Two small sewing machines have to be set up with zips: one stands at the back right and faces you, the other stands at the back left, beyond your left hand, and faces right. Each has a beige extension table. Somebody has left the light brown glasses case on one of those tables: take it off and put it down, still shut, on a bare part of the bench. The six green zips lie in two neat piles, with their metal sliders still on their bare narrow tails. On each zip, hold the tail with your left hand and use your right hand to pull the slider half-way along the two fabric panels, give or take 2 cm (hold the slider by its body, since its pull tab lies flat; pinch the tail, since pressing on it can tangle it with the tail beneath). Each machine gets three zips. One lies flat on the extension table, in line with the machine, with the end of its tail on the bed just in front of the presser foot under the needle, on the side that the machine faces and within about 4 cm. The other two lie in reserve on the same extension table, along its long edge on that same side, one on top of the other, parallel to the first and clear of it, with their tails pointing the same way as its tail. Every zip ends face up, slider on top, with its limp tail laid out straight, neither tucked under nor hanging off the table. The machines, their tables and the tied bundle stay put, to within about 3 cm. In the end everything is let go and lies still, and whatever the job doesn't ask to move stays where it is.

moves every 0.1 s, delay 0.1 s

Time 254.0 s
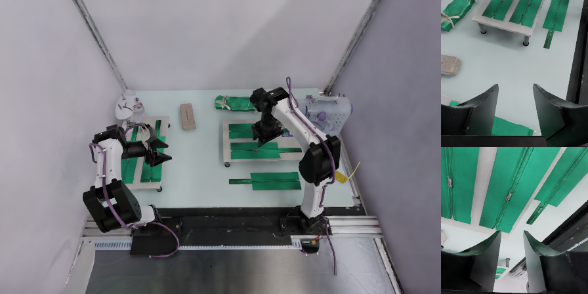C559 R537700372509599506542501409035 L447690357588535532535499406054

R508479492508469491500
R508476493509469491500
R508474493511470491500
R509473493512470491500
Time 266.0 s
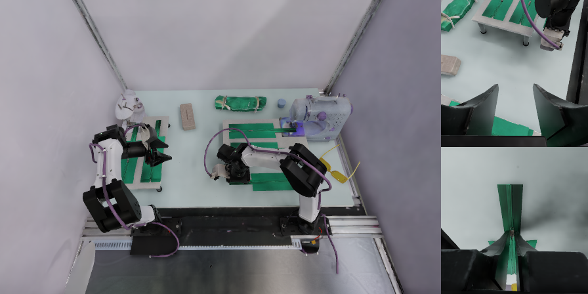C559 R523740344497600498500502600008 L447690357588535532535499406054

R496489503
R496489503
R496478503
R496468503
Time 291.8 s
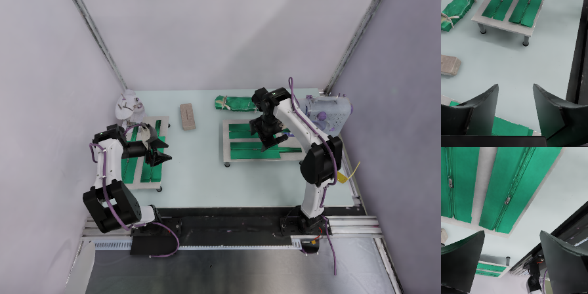C559 R538700372507600506542502409086 L448689357588535532535499406053

R506475493508469490500
R506473493510469490500
R506472493512470490500
R507472492513470490500
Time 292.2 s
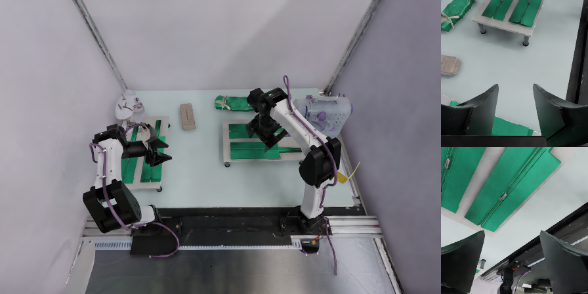C559 R538698370512599511565501424086 L448689357588535532535499406053

R507472493513471490500
R508476493513471490500
R508482494512473490500
R507486496512476491500
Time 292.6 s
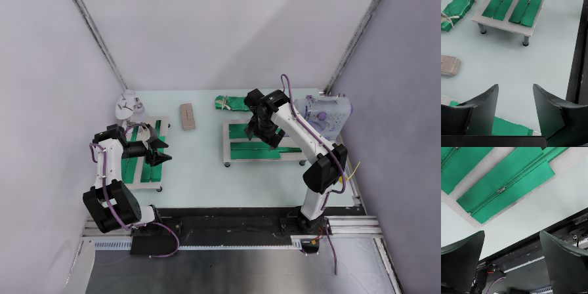C559 R538692366515596523583500444086 L448689357588535532535499406053

R505486500512480493500
R504486503511484495500
R503487505510488497500
R502489506509491498500
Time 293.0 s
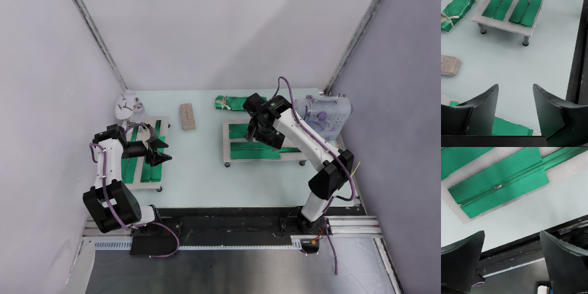C559 R540691364516594530591498460086 L448689357588535532535499406053

R501490505508494498500
R501490505507495499500
R500490505507497499500
R501491505506497500500
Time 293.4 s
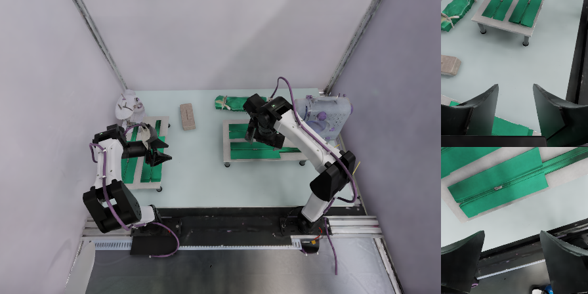C559 R540690364515593533593497464086 L448689357588535532535499406053

R501491504506498500500
R501494503504499500500
R500498502
hold
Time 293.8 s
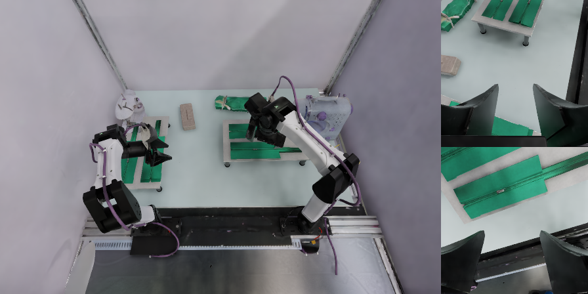C559 R540688365514591538594499466086 L448689357588535532535499406053

R499502500
R499502500
R499502500
R499502500
R499502500
R500502500
R500502500
R500502500
R500502500
R499502500
R500502500
hold
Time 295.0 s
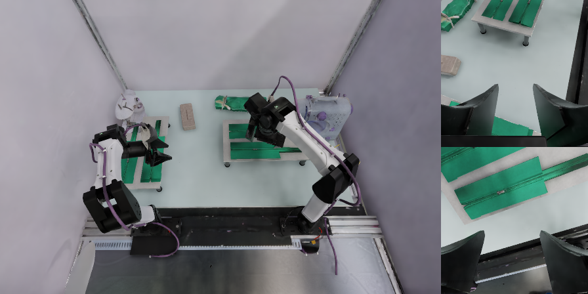C559 R540688365515591539594499466086 L448689357588535532535499406053

hold
hold
hold
hold
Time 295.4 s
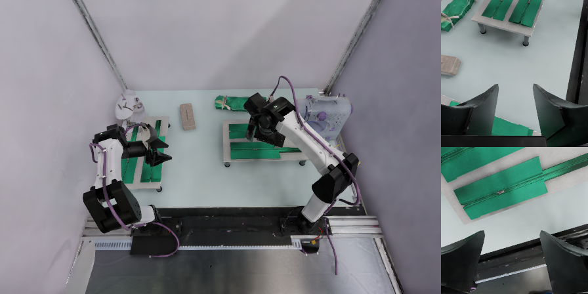C559 R540688365515591539594499466086 L448689357588535532535499406053

hold
hold
hold
hold
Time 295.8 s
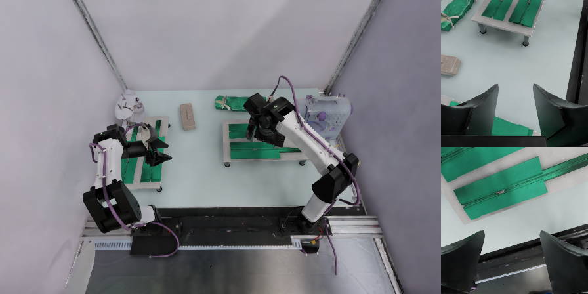C559 R540688365515591539594499466086 L448689357588535532535499406053

hold
hold
hold
hold
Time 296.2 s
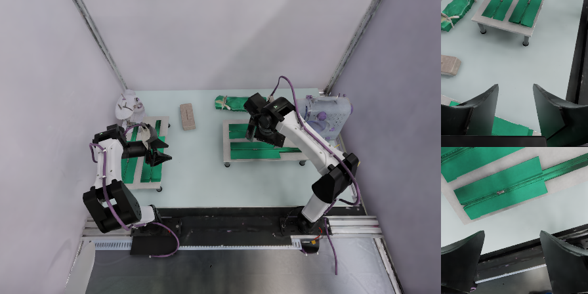C559 R540688365515591539594499466086 L448689357588535532535499406053

done
